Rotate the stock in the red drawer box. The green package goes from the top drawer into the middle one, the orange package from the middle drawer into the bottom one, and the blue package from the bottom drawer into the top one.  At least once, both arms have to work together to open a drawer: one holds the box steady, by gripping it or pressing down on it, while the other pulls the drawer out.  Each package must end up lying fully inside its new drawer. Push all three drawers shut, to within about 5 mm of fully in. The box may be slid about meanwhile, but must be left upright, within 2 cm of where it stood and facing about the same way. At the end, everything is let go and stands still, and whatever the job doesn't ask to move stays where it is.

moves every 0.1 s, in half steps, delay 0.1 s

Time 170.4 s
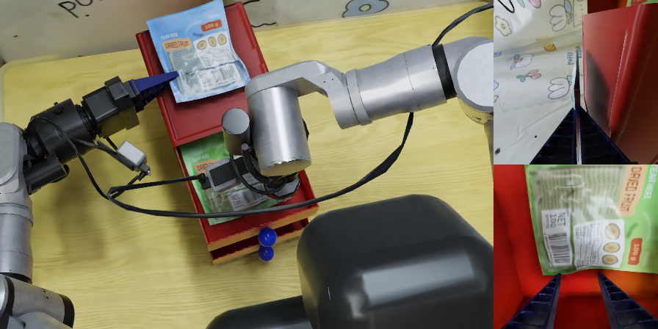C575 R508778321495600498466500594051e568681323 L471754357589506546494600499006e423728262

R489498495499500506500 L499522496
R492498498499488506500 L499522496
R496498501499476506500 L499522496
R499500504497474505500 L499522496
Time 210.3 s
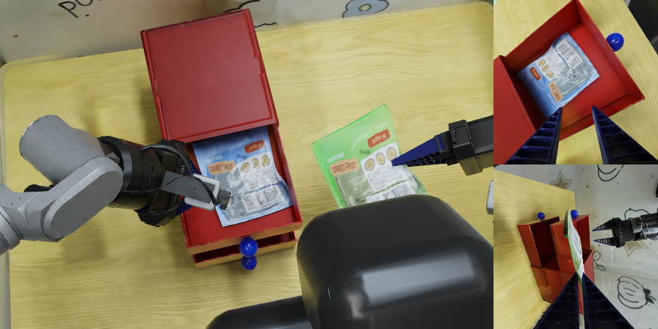C575 R551742315411541479458409501008e643673282 L479758310548588508475522406041e409677253

L506488464509532486494
L510496457513532489500
L513504450515532487500
L516506448515532487500
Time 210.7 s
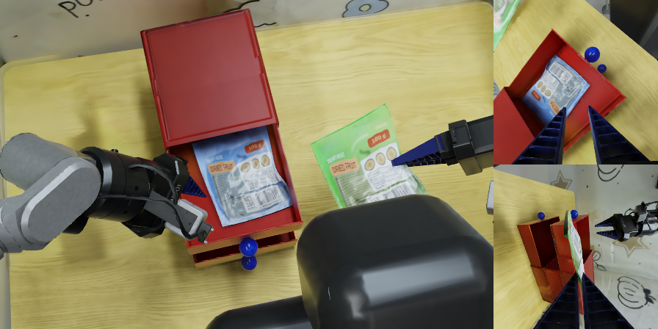C575 R551742315411541479458409501008e643673282 L481754303558582502456533416031e407677247

L516506446513532489500
L516504446515532489500
L516508448517530487500
L516510448517530487500
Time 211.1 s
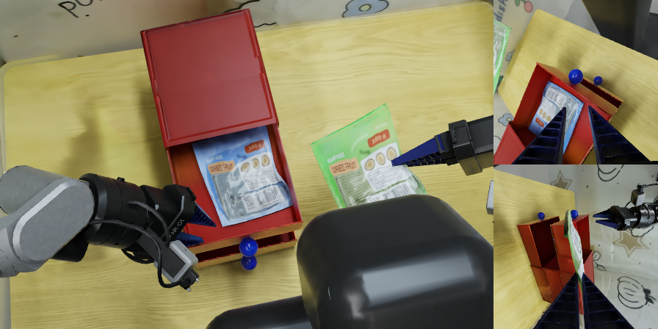C575 R551742315411541479458409501008e643673282 L485755291566575495440548437031e406676241

L516518456521526488500
L514526466527522490500
L512536476531514489500
L510542484533508489500
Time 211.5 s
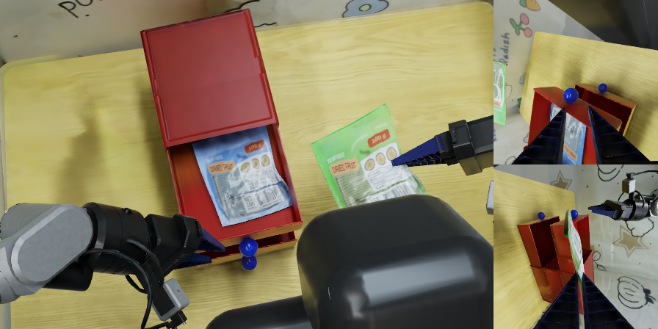C575 R551742315411541479458409501008e643673282 L488759284571571496434564460031e406676237

L507548489533504489500
L506548493533502489500
L499542514525500491500
L492536535520498494500
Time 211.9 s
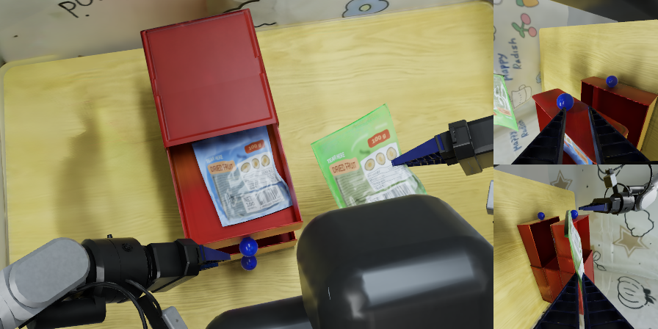C575 R551742315411541479458409501008e643673282 L490767284576564510439577480031e405679234

L484520560515496499500
L481508567506494501500
L482500570506494501500
L481500567508492502500
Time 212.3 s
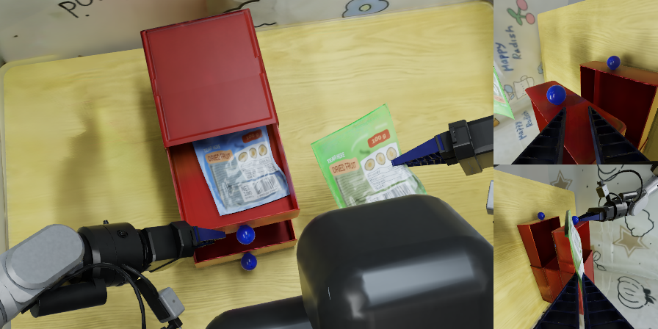C575 R551742315411541479458409501007e643673282 L487771295577561518441579485031e404686237

L480500569508490502500
L479500575508490502500
L486500552505494503500
L487500550507494504500
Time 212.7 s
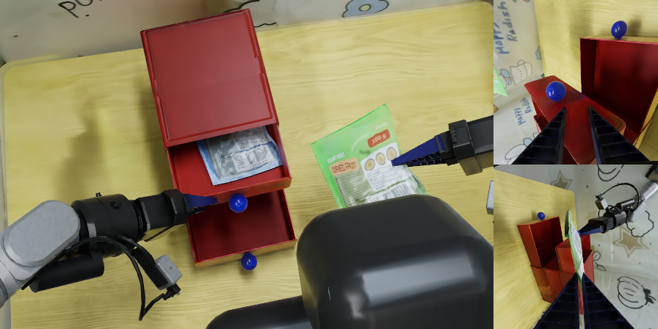C575 R551742315411541479458409501007e643673282 L484771308575561525441579485031e405689241

L484502560508492502500
L481502567508490502500
L485500550505494503500
L489500541503496503500
